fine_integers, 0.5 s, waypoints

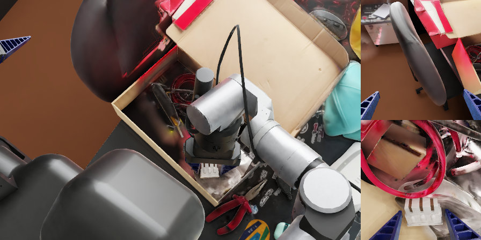R 255 -55 84, -25 -12 -96, 53 -85 -3, 54. L 246 421 342, 76 -30 -57, -35 -94 3, 103. Camera 106 -77 1291, 17 12 -98, 58 -81 0
25471,-5499,8422,29414,8520,-4339,5366,24594,42128,34182,25921,-4547,13388,10340

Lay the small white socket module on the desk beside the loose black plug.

25323,-5580,7904,29415,8654,-4352,2916,24594,42128,34183,25921,-4547,13388,10340
